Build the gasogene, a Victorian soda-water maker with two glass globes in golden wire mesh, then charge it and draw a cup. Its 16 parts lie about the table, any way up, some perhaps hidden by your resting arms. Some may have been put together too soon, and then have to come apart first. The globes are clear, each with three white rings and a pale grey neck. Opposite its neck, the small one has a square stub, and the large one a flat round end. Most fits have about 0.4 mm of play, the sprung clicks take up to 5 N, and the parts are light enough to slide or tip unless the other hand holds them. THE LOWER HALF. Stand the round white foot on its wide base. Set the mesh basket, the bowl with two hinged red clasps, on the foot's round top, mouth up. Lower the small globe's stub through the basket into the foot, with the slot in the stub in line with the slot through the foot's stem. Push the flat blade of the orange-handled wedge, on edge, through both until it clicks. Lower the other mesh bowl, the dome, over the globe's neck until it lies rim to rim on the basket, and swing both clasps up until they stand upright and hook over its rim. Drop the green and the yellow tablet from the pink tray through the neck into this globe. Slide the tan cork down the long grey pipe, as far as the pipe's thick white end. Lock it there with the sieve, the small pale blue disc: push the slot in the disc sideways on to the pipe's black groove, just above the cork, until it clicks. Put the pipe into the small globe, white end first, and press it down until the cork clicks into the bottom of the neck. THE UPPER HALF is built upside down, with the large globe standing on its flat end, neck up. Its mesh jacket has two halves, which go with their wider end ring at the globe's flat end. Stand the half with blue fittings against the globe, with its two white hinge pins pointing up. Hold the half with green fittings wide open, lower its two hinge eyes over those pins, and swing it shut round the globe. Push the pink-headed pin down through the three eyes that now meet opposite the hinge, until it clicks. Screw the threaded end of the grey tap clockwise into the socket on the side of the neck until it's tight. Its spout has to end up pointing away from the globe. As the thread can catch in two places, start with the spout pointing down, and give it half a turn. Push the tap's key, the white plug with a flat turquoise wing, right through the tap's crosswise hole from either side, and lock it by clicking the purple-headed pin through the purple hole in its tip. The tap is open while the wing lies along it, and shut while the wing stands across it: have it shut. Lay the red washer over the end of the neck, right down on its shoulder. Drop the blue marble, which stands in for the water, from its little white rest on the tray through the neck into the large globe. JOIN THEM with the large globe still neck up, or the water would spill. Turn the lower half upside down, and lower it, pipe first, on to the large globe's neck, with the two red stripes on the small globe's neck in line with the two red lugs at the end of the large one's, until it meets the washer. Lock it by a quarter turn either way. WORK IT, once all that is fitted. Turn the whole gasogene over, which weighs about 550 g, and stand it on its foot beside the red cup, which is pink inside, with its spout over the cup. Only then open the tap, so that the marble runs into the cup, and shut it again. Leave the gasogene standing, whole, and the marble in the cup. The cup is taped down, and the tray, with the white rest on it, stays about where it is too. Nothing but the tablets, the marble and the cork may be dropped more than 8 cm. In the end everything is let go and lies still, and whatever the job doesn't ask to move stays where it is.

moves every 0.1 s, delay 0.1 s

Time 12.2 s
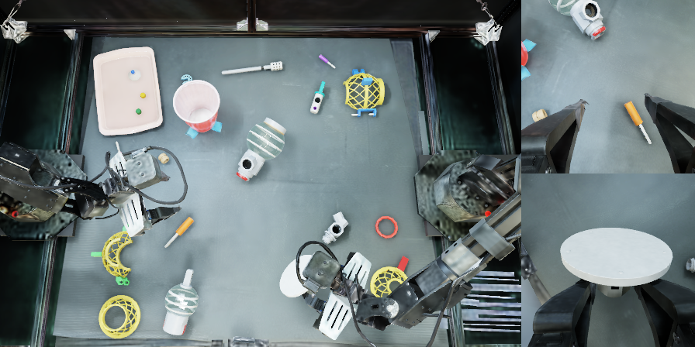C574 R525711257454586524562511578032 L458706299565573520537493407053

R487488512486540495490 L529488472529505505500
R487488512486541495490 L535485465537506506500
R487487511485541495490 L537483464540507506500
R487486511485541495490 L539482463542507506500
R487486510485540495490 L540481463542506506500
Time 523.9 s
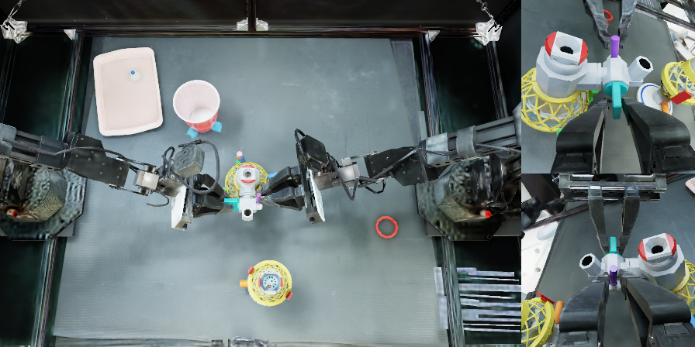C574 R502699297406531485496533594007 L487708294589543483503459409007

R506513488503496495494
R506512490503496496494
R506511490502496496494
R505511491502496496494
R505511492502497497494
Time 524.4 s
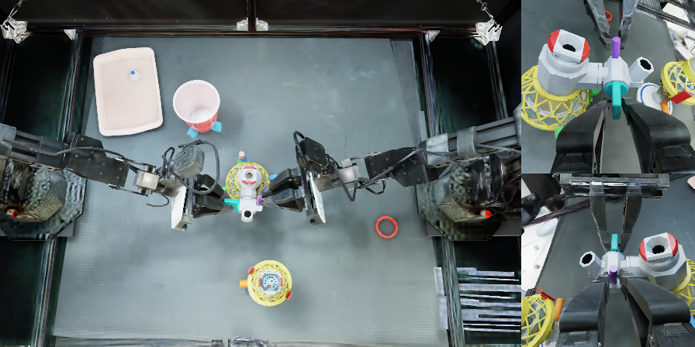C574 R503699296407533484495532594007 L487708294589543483503459409007

R505510492502497497494 L500500502
R505510492501497497494 L500500502
R505510492501497497494 L501499502
R505510493501497497494 L500500502
R505510493502497497494 L500500502
R505510493502498497494 L500500502
R505510493501498497494 L500500502
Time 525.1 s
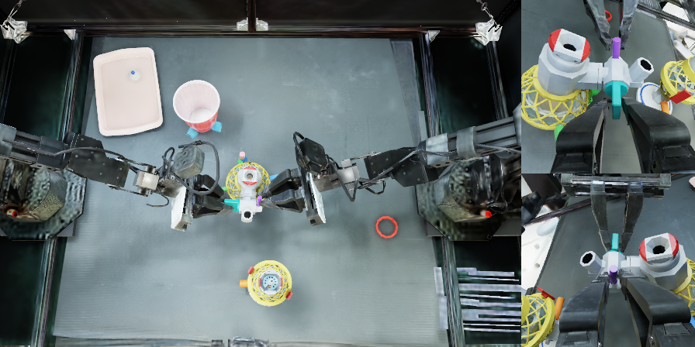C574 R503699296407533484495532595007 L487708294589543483503459409007

R505510493501498497494 L500500502
R505510493501497497494 L501499503
R505510493501497497494 L500500502
R505509494501498497494 L500500502
R504508494501498497494 L500500502
